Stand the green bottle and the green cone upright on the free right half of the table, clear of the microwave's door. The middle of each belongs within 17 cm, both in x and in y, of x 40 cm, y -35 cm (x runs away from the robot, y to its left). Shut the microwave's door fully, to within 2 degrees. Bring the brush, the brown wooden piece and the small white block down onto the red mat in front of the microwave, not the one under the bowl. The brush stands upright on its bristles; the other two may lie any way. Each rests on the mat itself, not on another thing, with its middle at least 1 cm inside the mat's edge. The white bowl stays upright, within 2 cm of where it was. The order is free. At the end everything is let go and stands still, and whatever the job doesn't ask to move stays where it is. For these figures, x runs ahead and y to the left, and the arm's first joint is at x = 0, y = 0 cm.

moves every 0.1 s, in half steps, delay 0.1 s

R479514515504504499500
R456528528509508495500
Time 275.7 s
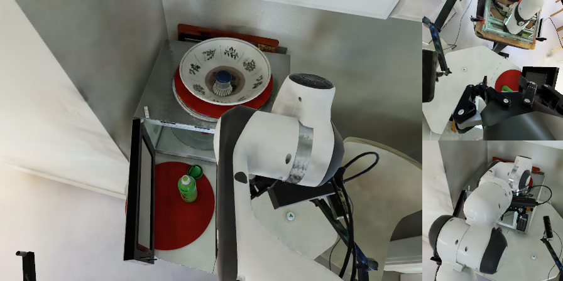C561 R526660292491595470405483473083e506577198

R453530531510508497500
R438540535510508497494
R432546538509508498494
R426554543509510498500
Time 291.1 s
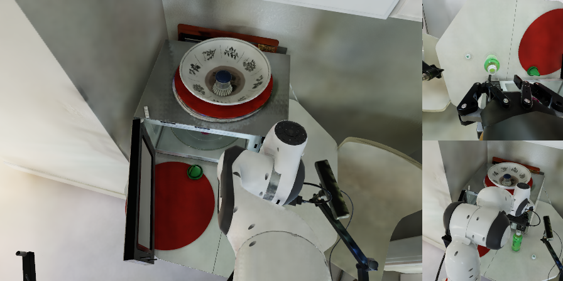C561 R534702322498600503402497521061e505583219

R437544539506494492500
R457546536506496492500
R455554540509496492500
R456558544509494492500
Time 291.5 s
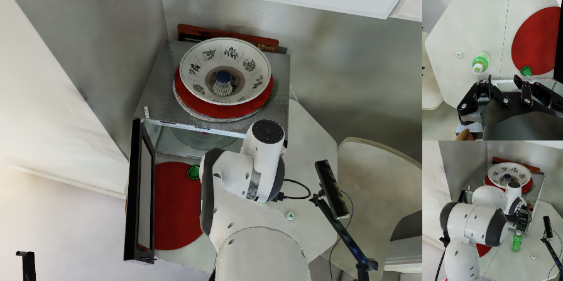C561 R523705326498600505402497519061e503583220

R447562549511494494500
R456552541509496495500
R452554545509496495505
R447556546510496497500
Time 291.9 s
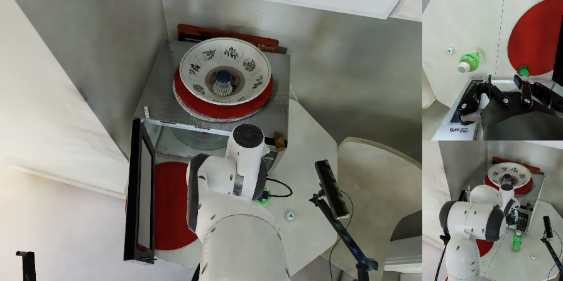C561 R514712330500600509401499517063e500585225

R438560551512496495500
R449552545510496497500
R446552547510496497500
R443552550510496497500
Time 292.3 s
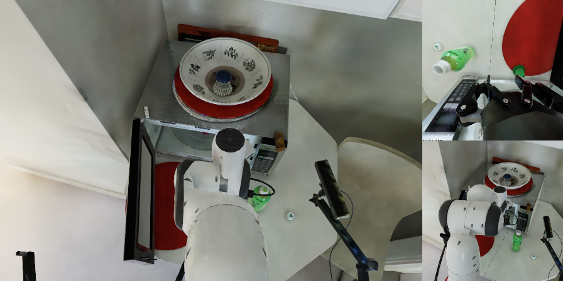C561 R506718333501599512401499515066e498587229

R435554556510496497500
R447548552509496498500
R443550557509496498500
R440552560509496498500
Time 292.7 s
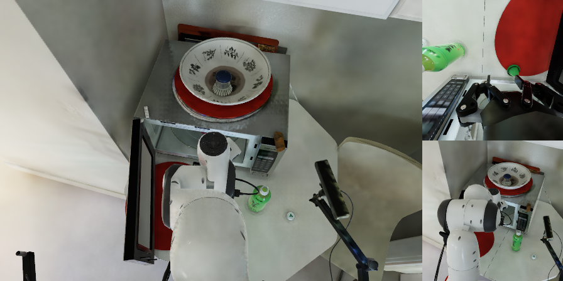C561 R497723337501599515401499513066e494590233

R433556563510496497500
R445548556509496498500
R447550555509496498500
R455548553507496496500
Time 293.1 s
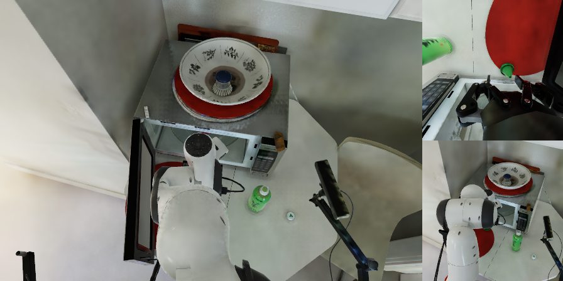C561 R488728342501598518401499511066e490594238

R458546550507496496500
R461544547507496496500
R467540545507498496500
R479532538506498498500
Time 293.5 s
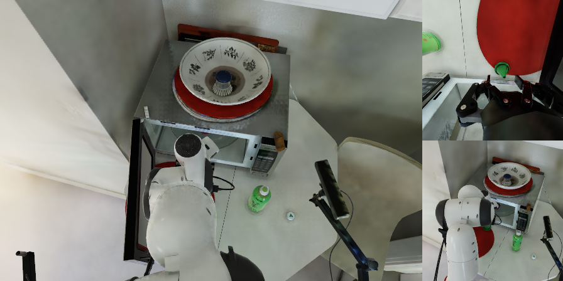C561 R481733345501598520401499510066e487597242

R488530536506498498500
R494530534506496498500
R494532531507496496500
R491534530506496498500
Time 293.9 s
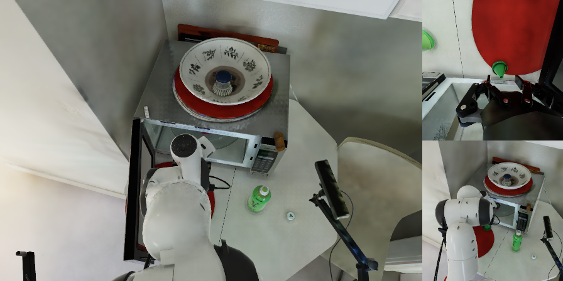C561 R479735347501598521401499510066e486600244

R490536529506496498500
R489536530506496498500
R492530528506498498500
R494526524506498498500
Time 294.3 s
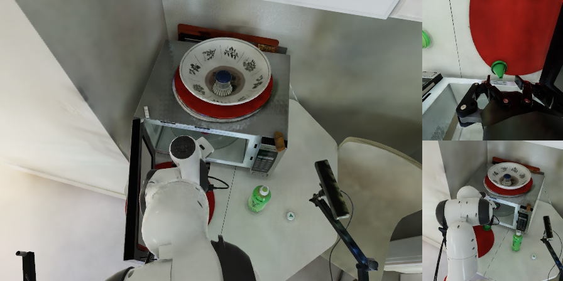C561 R478737348501598522400499509066e485601245

R495520522
R498518523
R499516521
R501516520
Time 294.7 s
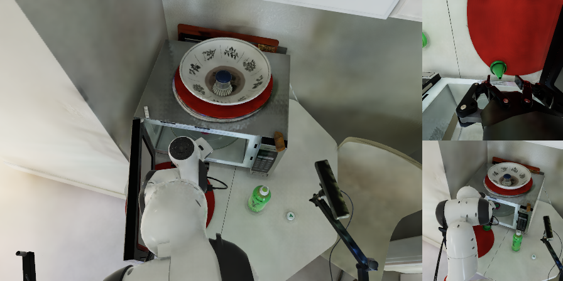C561 R477738349501597523400499509066e484602246

R501516517
R502514512
R502508509
R501502504
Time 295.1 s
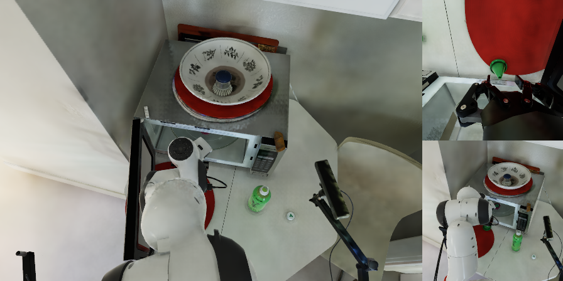C561 R477740351502597524400500509066e484604247

R501496502
R502494499
R503496497
R503496495
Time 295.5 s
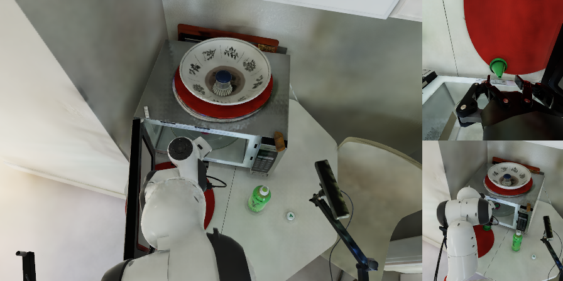C561 R477740352502597525400500508066e484605248

R502496496
R501496494
R498496494
R498496494
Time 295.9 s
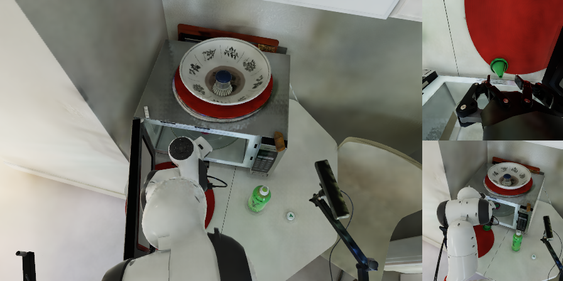C561 R477740352502597525400500509066e484605248

R498496494
R498496494
R499498493
R501498494
R502500493
R502500493
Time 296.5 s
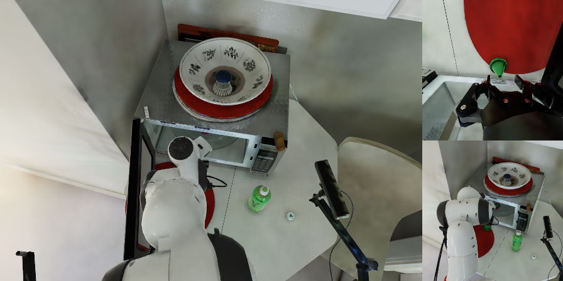C561 R477740352502597525400500509066e484604248

R501500494
hold
hold
hold
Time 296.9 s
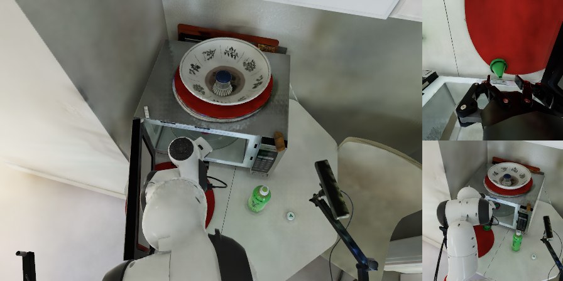C561 R477740351502597524400500509066e484604248

hold
R502524506
R505544512
R503548513
R504556520
R501556530
R501552536
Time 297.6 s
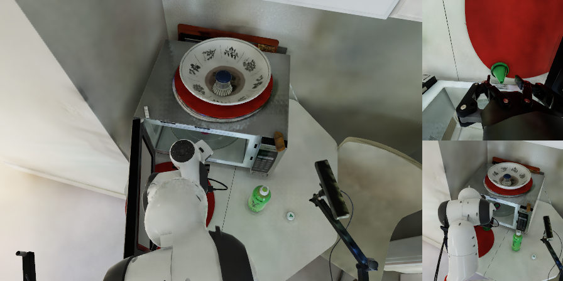C561 R478745350502598522400500509066e484606249

R499550537
R499544537
R500538534
R500534534
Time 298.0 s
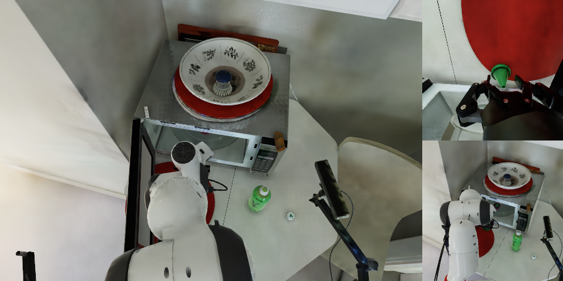C561 R478750351503598522400501509066e484610252

R498534533
R498534533
R499532530
R497526528
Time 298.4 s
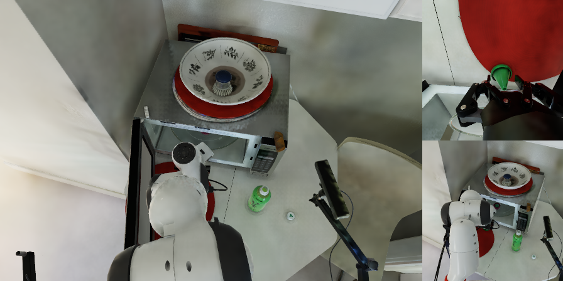C561 R478752352503598522400501509066e484612254

R499520527
R498516525
R498514525
R498516525504498502460
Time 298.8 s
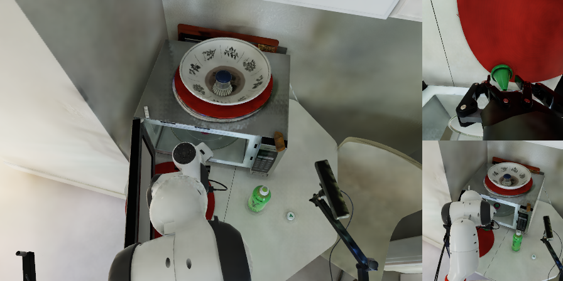C561 R478753353503597522400501509066e484613255

R498516520504498502460
R499514514503500500460
R499508508501500502460
R498502501500500500460
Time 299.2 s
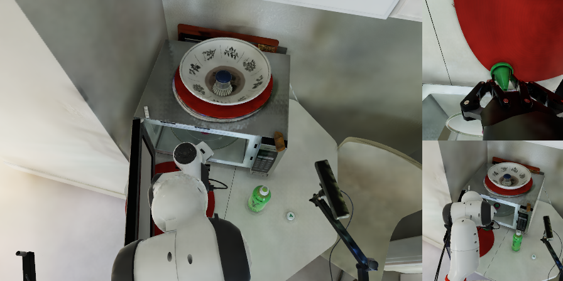C561 R478755355502597524400500508044e484615256

R499502498500500500460
R499502496500500500460
R499502496
R499502496
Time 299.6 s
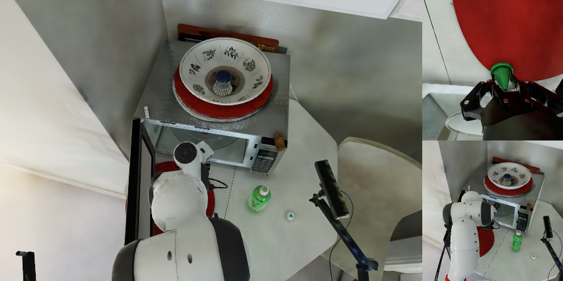C561 R478755356502597525400500508044e484615256

R499502496
R499502496
R499502496
R499502496
R499502496
R499502496
R499502496
R499502496
R499502496
R499502496
R512480480499502498490
R525458464499504498490
R544454440
R559452420497506500490
R565452410
R554454421
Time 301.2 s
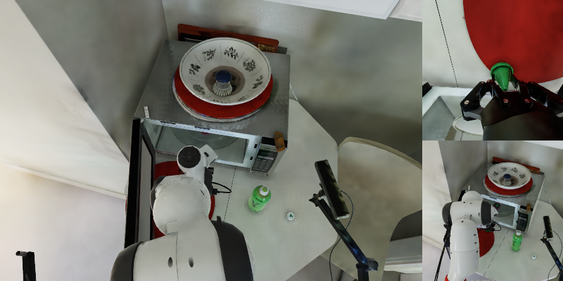C561 R483754350503597524401500510044e485612254

R555458419501504502490
R556460417
R558462410
R548464424
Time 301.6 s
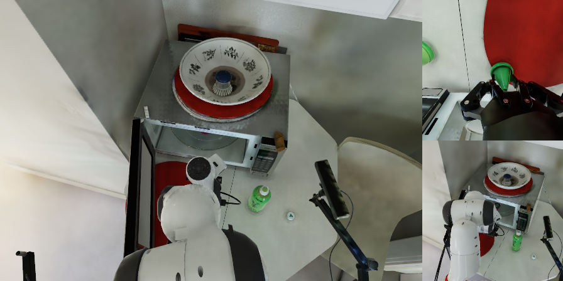C561 R492752338504597524401501512044e489605250

R548464424500502503490
R548464424500504503490
R555464419
R545464432
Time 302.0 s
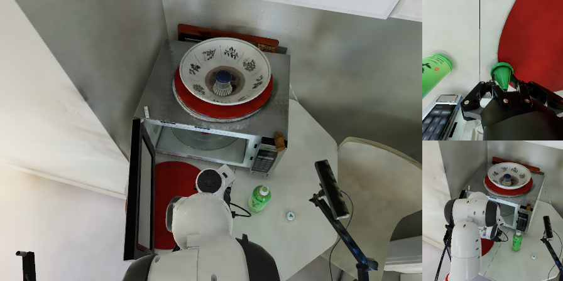C561 R499752330504597523401501513044e492602247

R546466431501502502490
R551466430501504502490
R557468424
R547468435
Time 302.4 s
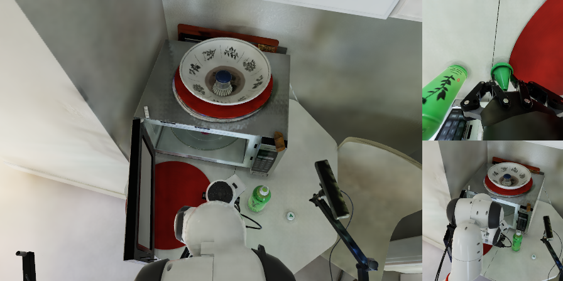C561 R507751320505597523401501515044e497599244

R551468437503502503490
R556470439503502503490
R565470434503504503490
R553472445
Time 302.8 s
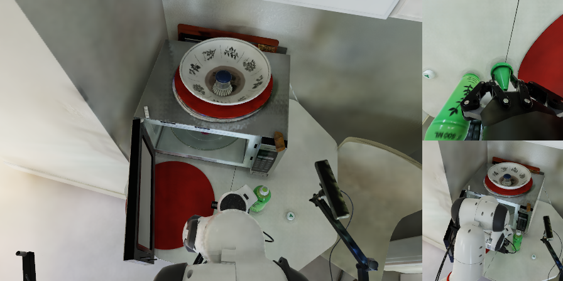C561 R516751311505597523402501518044e503596241

R558472447
R560474450501500502490
R569476445
R560476456
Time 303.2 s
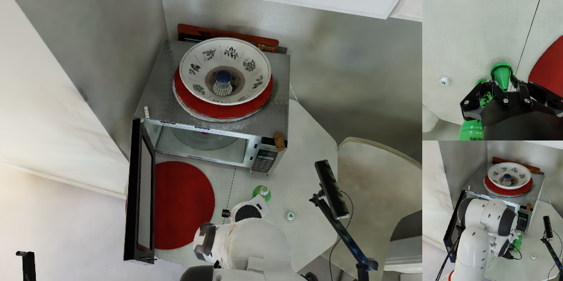C561 R525752304505597522402500520044e510595239

R557480458503500500490
R549482465
R543486467
R538486471503500500490
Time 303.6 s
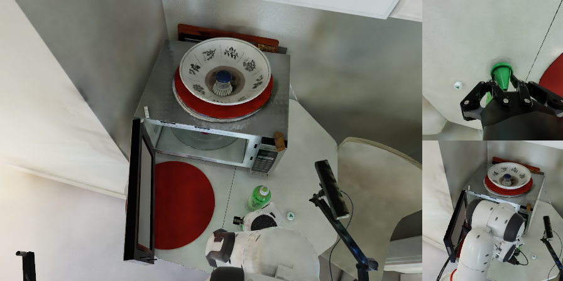C561 R535752298505597522402500522044e517594236

R535488476
R521486485
R512492493
R505498496
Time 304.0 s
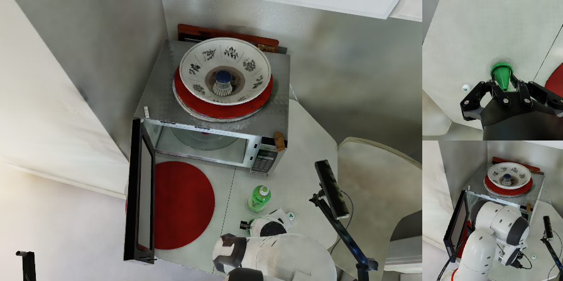C561 R540753294506597522403500523044e521595235

R503504497
R505508496
R506508498
R509508498
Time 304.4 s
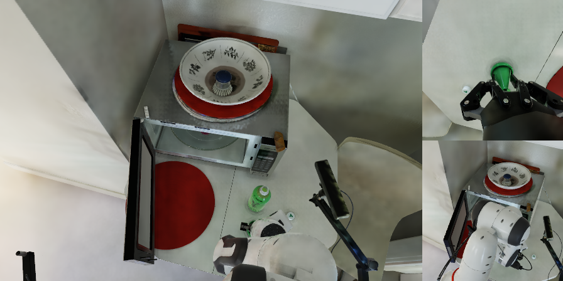C561 R540754293506597522403500523044e522596236

R510504502
R508500504
R507498502
R505498503
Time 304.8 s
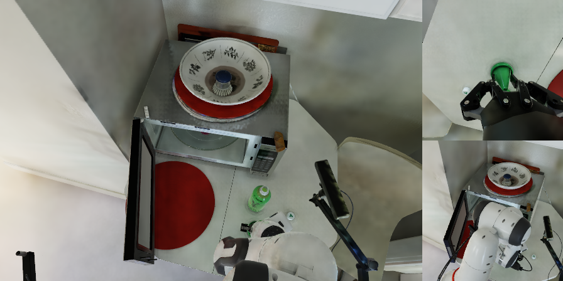C561 R540755293506597523403500523044e523597237

R505498503
R505498503
R505498503
hold
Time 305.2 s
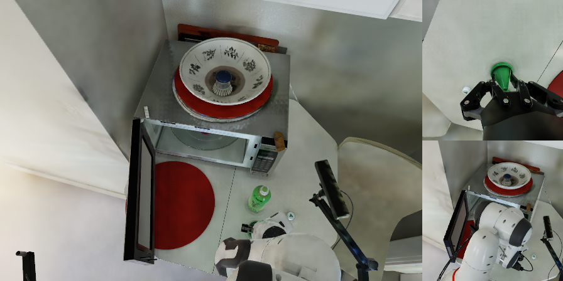C561 R541755293505597523402500521044e523597237

R498498504
R495498504
R494498502
R496498501
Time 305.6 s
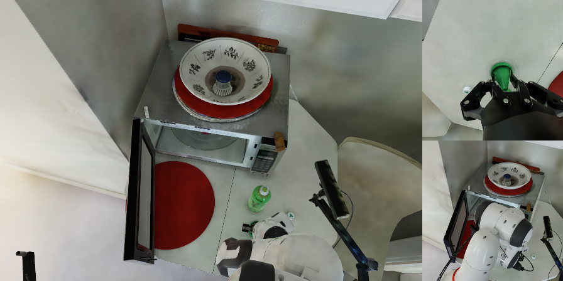C561 R542755293505597524402500521044e524597237

hold
hold
hold
hold
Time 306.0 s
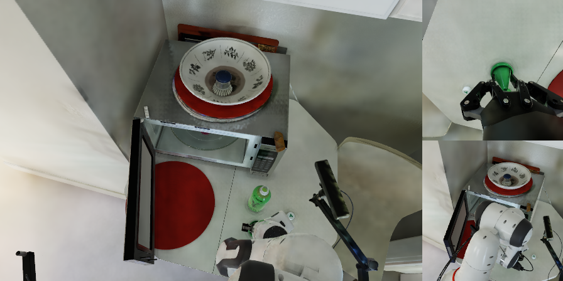C561 R541755293505597524402500522044e524597237

R499500498500500500520
R499500498500500500520
R499500498500500500520
R499500498500500500513
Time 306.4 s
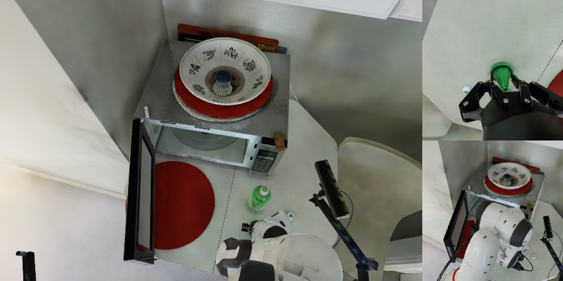C561 R541755293505597524402500522059e524597237

hold
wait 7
R494466499
R489432499
R463398502494494499492
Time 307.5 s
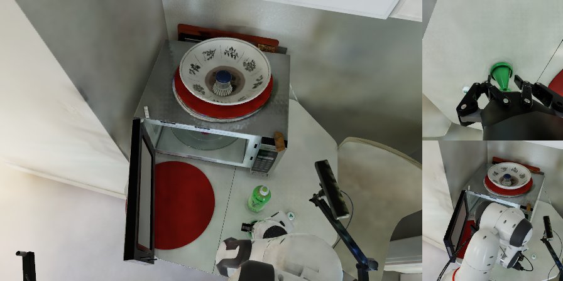C561 R541755293505597524402500522064e523596235

R437370503492486499492
R410358501492484499489
R393358500493484498494
R385366496495486497492
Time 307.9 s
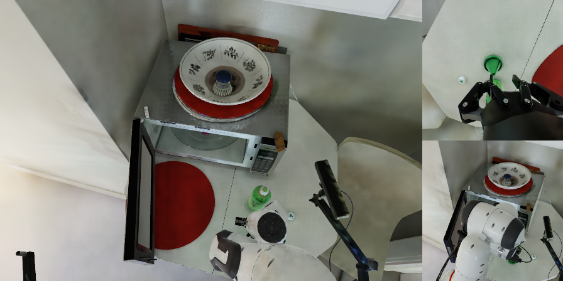C561 R532741296503598520401500515052e515587224

R384376495495488497500
R382384496496490498494
R382388499497492500500
R379390501497492500493
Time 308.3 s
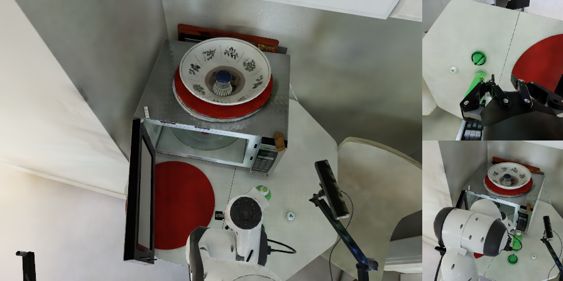C561 R514724298503599517400502508044e503579208

R376392504496492501500
R376392509497494503495
R374394514497494503500
R372396518498494504495
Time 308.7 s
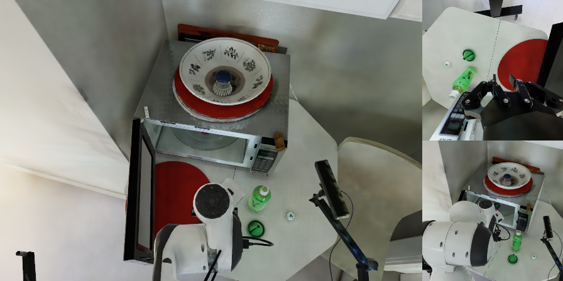C561 R497710298503599514400503503038e496577195

R369398517498494504500
R365402518497492505493
R362404518495492504500
R360406519494490505493
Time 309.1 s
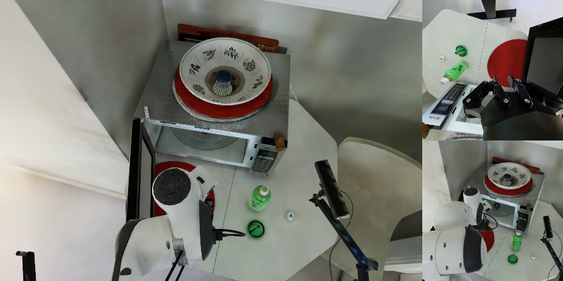C561 R478696300504599513400504498031e493577187

R358410519494490505500
R369422517492490506492
R379436517492490506495
R389448519491490508500
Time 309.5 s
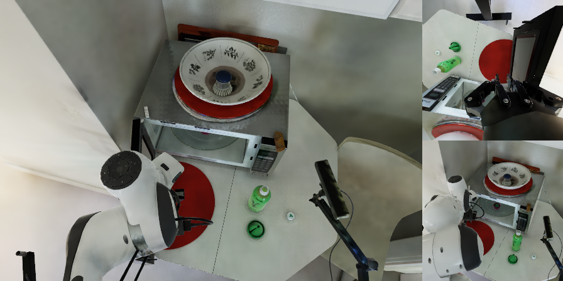C561 R460683301504599512400505493022e492577186

R416466518492494509500
R416474518491492508493
R409476515491490508493
R395472514489488506495
